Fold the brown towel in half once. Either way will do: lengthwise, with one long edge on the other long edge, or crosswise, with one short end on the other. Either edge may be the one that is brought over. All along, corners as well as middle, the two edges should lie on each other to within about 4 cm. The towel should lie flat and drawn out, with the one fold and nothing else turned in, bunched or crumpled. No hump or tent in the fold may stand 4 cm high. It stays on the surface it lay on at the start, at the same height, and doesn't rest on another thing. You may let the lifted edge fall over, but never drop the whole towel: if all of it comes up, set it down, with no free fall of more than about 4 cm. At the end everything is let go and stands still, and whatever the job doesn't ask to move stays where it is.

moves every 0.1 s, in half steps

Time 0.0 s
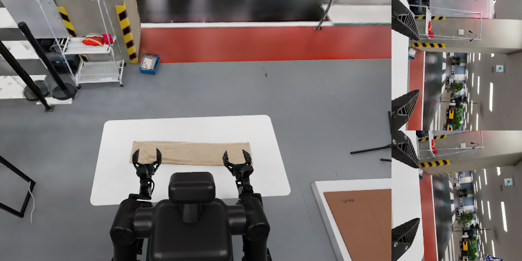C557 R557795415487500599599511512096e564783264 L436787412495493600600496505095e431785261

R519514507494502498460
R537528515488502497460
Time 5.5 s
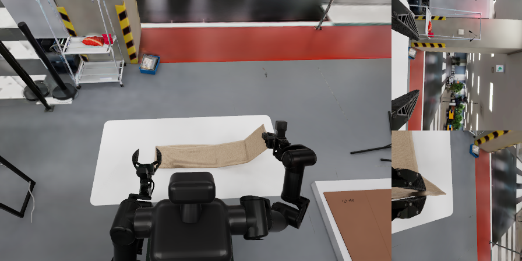C557 R604779428499564577600501500009e604767315 L436787412495493600600496505095e431785261

R575346506506504498492
R581348506506506496492
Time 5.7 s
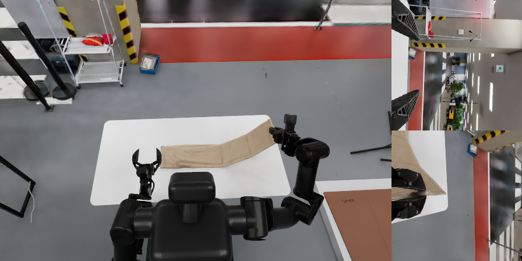C557 R611766428500564577600501499009e612756317 L436787412495493600600496505095e431785261

R561380507506504498492e560398503
R549408506e547412490
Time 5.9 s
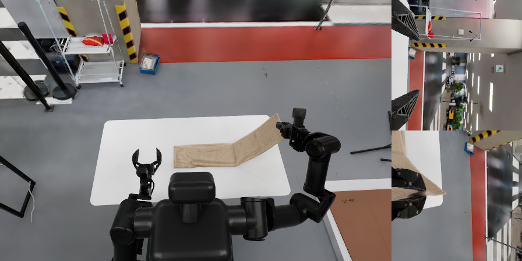C557 R616755429501563578600500498009e618747317 L436787412495493600600496505095e431785261

R524452502
R510474503
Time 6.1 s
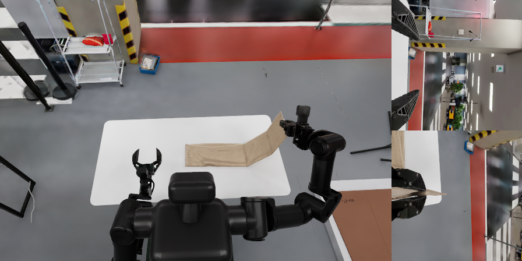C557 R618752429502563578600500497009e620743317 L436787412495493600600496505095e431785261

R500488504
R500486504
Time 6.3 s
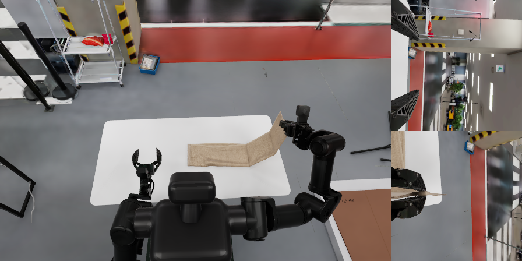C557 R618752429502563578600500498009e620743317 L436787412495493600600496505095e431785261

R502486504
R502486504
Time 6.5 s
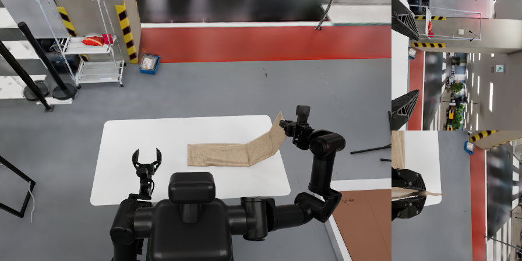C557 R618752429502563578600500498009e620743317 L436787412495493600600496505095e431785261

R502488504
R502492502
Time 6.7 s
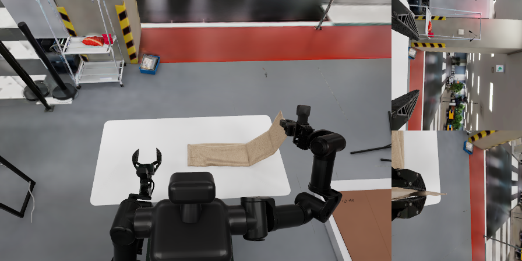C557 R618751429502562578600500497009e620743317 L436787412495493600600496505095e431785261

R500494502
hold
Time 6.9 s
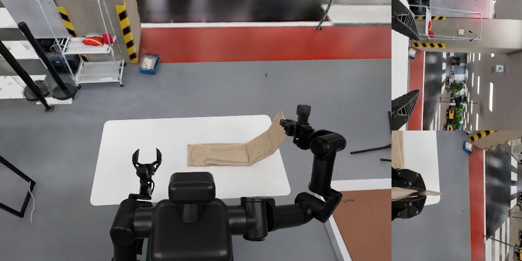C557 R618751429502562579600500497009e620743317 L436787412495493600600496505095e431785261

hold
hold
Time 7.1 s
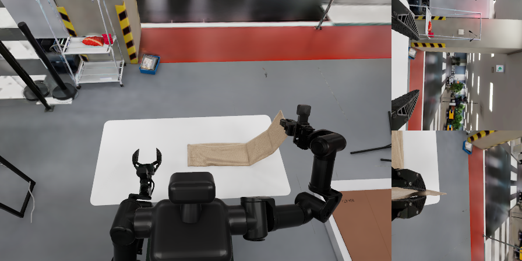C557 R618750429502562579600500497009e620743317 L436787412495493600600496505095e431785261

hold
R474494500
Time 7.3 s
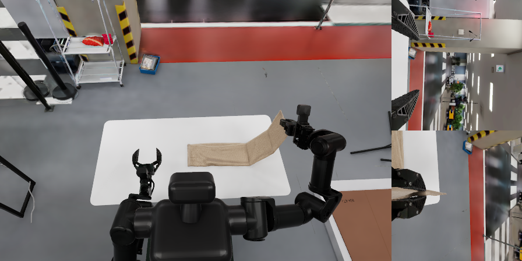C557 R618750429503562579600500497009e620743317 L436787412495493600600496505095e431785261

R450484500
R410478503500498500492e517460493
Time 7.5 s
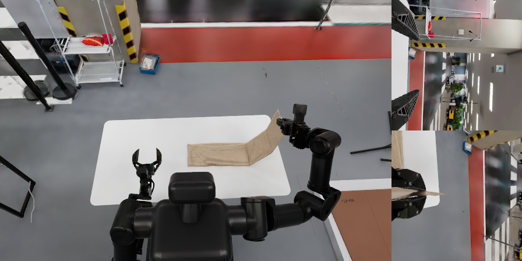C557 R614749429502562579600500497009e620743318 L436787412495493600600496505095e431785261

R386474503500498498492e525438486
R377494495496496494492
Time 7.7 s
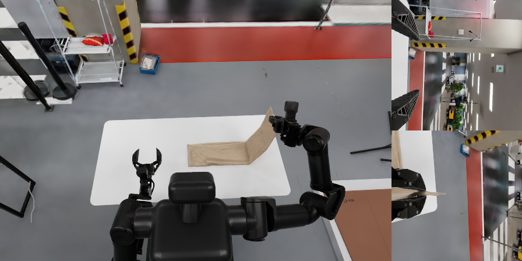C557 R600745430502561579600500497009e622736317 L436787412495493600600496505095e431785261

R371504498496496494492
R368504500498496496492
